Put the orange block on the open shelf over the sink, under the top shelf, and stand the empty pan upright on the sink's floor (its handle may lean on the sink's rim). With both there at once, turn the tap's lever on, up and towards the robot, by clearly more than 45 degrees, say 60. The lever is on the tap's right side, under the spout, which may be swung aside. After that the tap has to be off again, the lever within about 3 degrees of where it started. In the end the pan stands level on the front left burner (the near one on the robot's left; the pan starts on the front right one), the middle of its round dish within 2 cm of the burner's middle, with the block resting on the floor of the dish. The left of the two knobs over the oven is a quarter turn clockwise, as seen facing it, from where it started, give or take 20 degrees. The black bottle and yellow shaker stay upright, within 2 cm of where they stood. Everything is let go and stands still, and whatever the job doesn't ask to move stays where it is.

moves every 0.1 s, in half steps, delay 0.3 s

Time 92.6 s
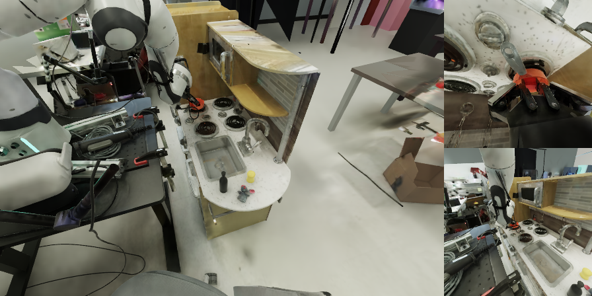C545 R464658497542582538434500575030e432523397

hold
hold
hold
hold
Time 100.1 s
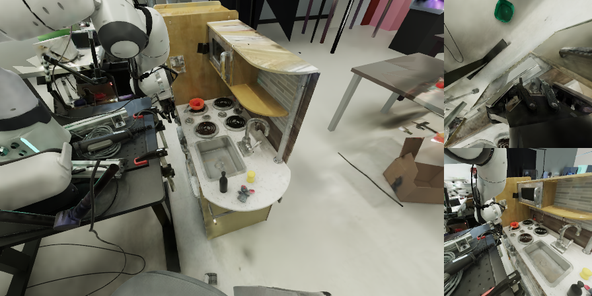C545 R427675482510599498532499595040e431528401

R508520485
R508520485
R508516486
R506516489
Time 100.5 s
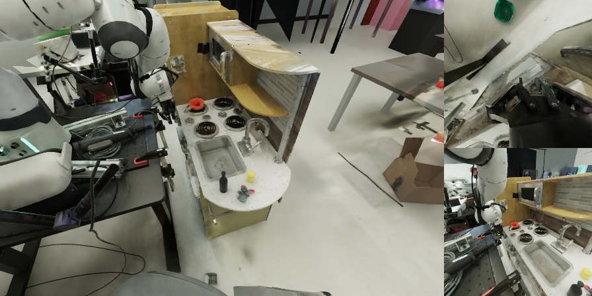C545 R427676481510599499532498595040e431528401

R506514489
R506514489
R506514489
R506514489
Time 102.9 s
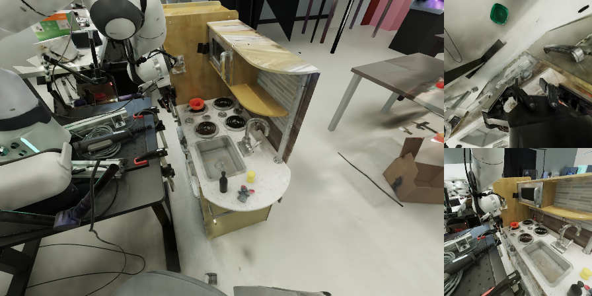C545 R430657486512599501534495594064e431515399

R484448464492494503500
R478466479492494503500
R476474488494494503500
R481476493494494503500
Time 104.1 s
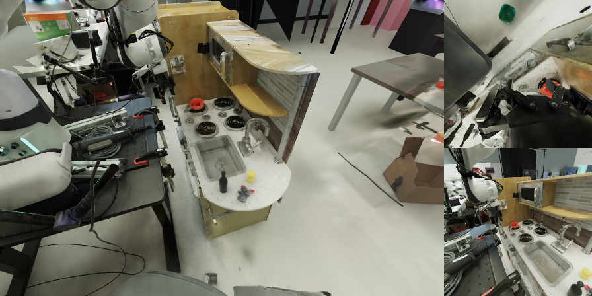C545 R431640477512599498533498594087e430499389

R499504504
R499504504
R499504504
R499504504
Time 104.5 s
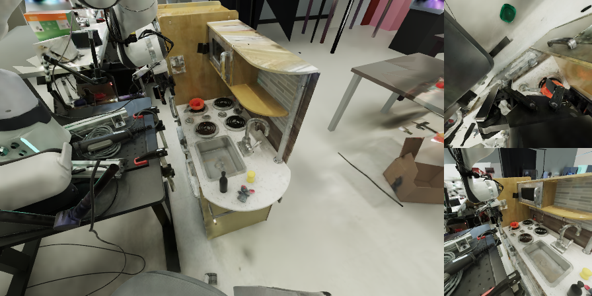C545 R431640476512599497533499594087e430498389

R499504504
R499504504
R493526517502500502460
R487548529502500502460
R481574542502500502460
R482592550502500500465
R487596553502502498474
R493604544504502497482
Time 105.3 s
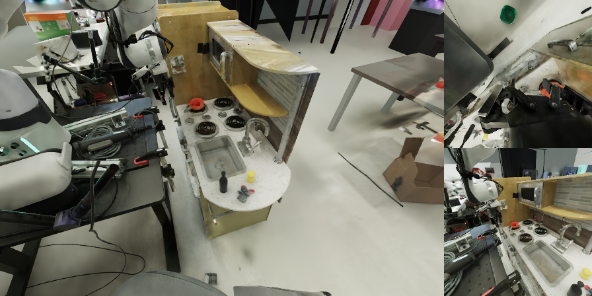C545 R430641477511599497533499595070e430500390

R502610534503504495491
R510588523503504495500
R513588514506504497500
R515586508506502497500
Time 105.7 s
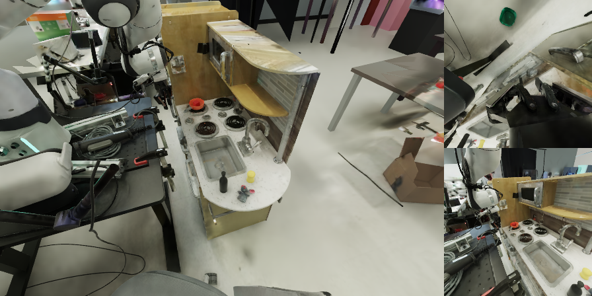C545 R426653482510599496532501595039e431510397

R515568508508502497500
R516564499508502497500
R515556493508502497500
R515544495506502497500
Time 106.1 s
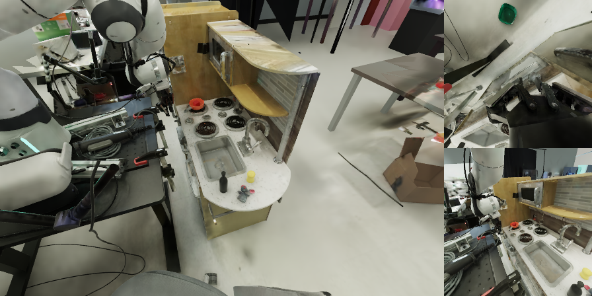C545 R426664481510599495532501595039e431519400

R512540498506502497500
R511538504508502497500
R508532509508502497500
R507534507508502497500
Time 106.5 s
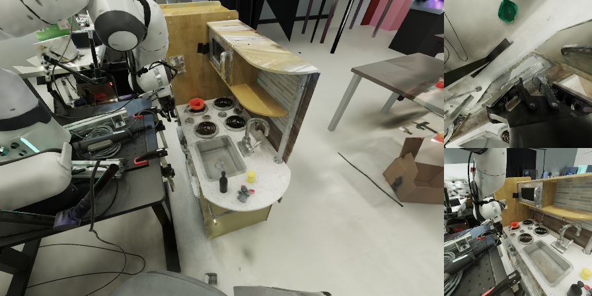C545 R427671479510599495532501595039e431523400

R507532507506502497500
R507532507506502497500
R508532509505500495500
R508534509505500495500
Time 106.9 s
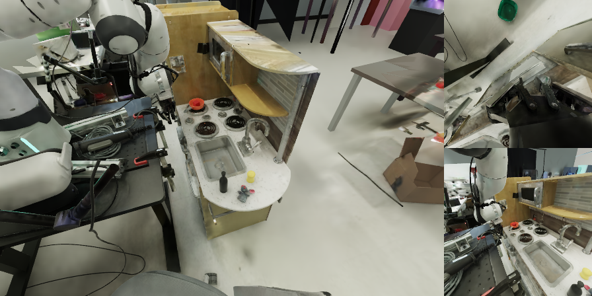C545 R428674478510599496533501595039e431526400

R508536509505500495500
R508532509508502497500
R508526511508502497500
R506522511508502497500e492512515
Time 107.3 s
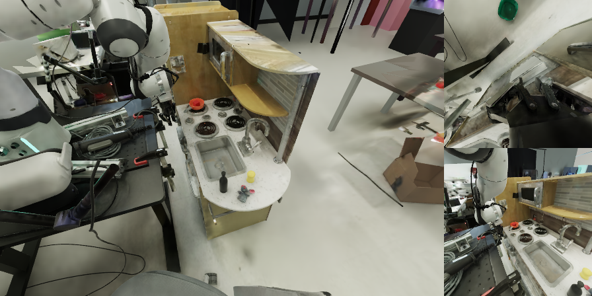C545 R428676477510599495532501595039e431527400

R506518513508502497500
R506516513506500497500
R507514515506500497500
R509512517505500495500
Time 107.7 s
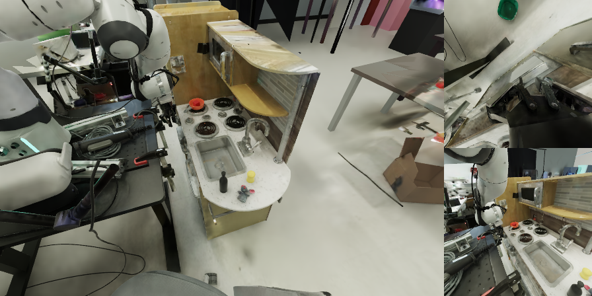C545 R428678476510599495533501595039e431528400

R509510517505500495500
R509510519506500497500
R509508519506500497500
R509506519506500497500
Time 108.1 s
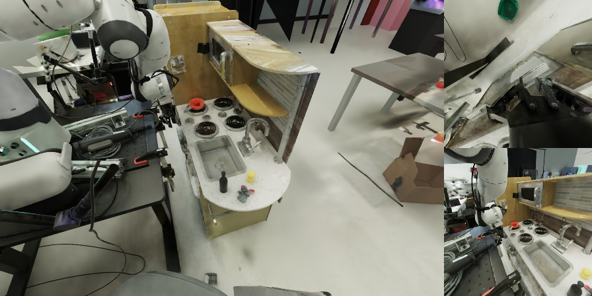C545 R428679476510599495533501595039e431529401

R510504521506502497500
R510504521506502497500
R510504521506500497500
R506502509506500497500
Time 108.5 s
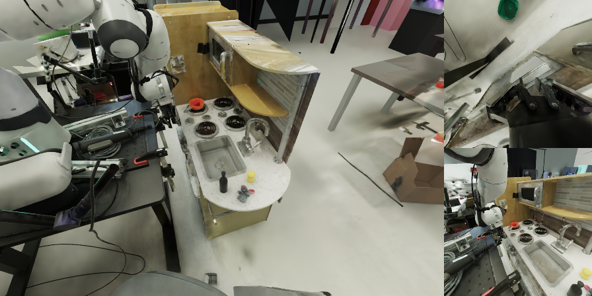C545 R427680476510599495533501595039e431529401

R500500500506500497500
R494486503506500497500
R489472508
R487458520
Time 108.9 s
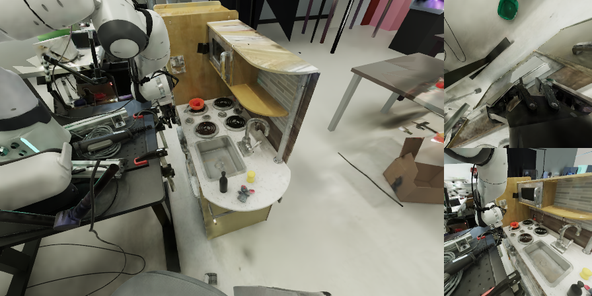C545 R427680476510599496533501594039e431529401

R485446531
R491434542
R499424551
R505414544
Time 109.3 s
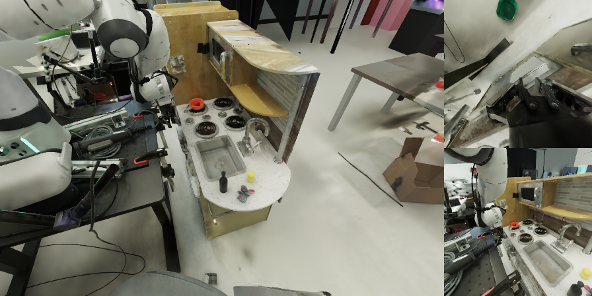C545 R426679476510599497533500594039e431528401

R510414525
R508436501493498497500
R503456483492498499500
R497474472492498499500
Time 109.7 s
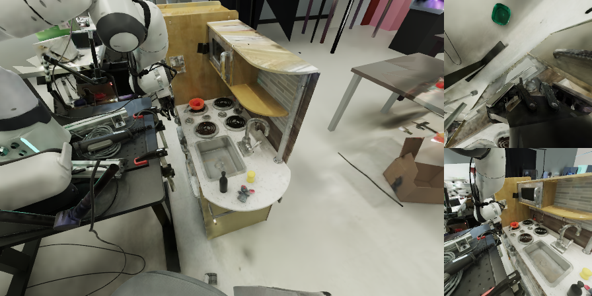C545 R426671486510599501534495594039e430524403

R493484469490498502500
R493486469490498502500
R495486470492498501500
R496484476494498501500
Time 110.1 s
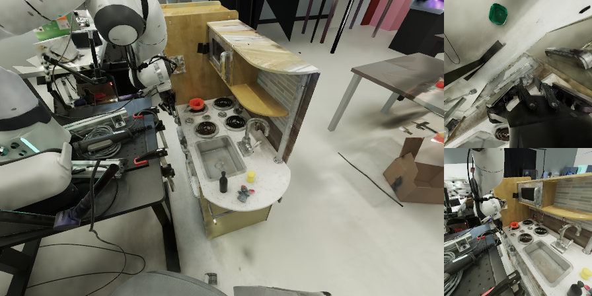C545 R428666488512599502534494594039e430521403

R499486484
R500490490
R500494498
hold
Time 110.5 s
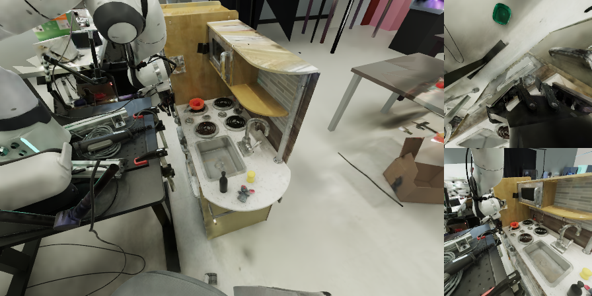C545 R427665485511599499534497594039e430519403

R497502505
R499504504
R499504504
R501504504
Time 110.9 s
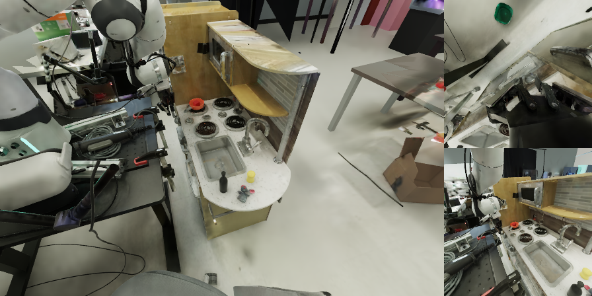C545 R427663484511599498533498594039e430518402

R501504504
R501504504
R501504504
R501504504
R502524500
R503544493
R506558485
R509564482
R512556488
R510548498
R509542507506498497500
R508534511508498497500
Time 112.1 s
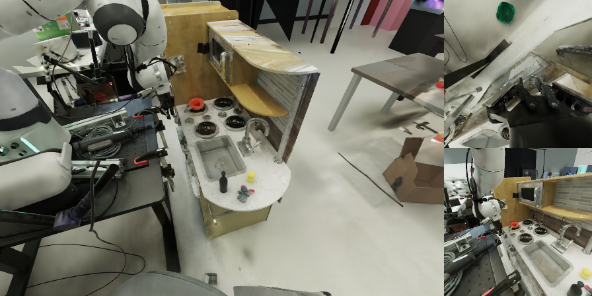C545 R427669481510599496534501594039e430521401

R506532513508496497500
R506532513508498497500
R506528513506498497500
R504530513506498497500
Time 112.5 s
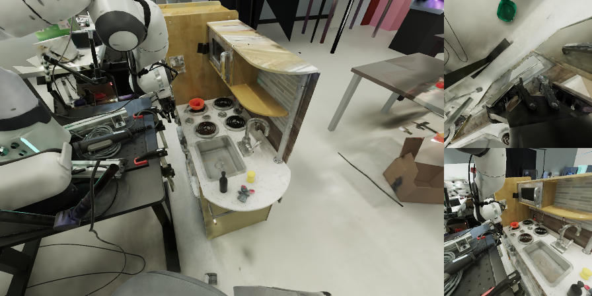C545 R427673479510599495534501594039e431524402

R504532513508498497500
R504530513508498497500
R506526511508498499500
R506520511508500499500
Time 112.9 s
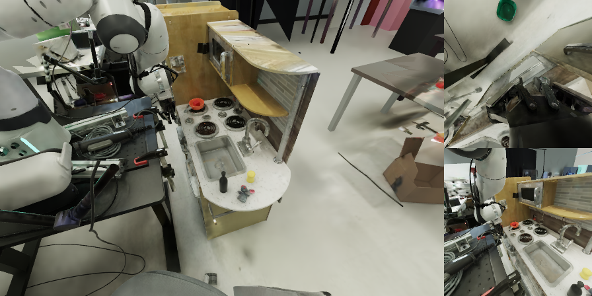C545 R427675479510599495534501594039e430526402

R508518511506498497500
R508516511506498497500
R508516511506498497500
R506516509506500497500
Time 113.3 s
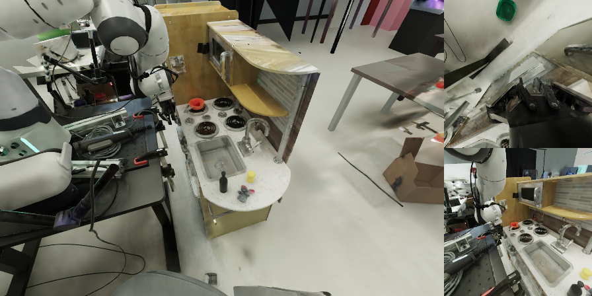C545 R427676479510599495534501594039e430527403

R505512505
R502510502
R499510496
R497510494
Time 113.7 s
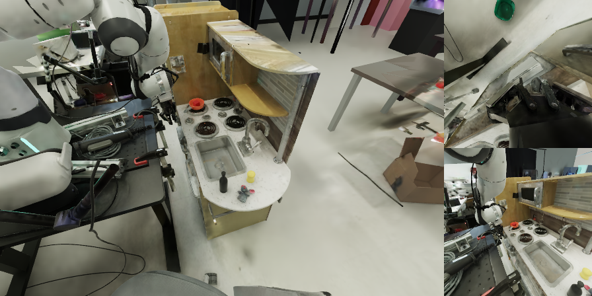C545 R428677481511599498532499595039e430528403

R497508494
R497508492
R499508492
R498506490
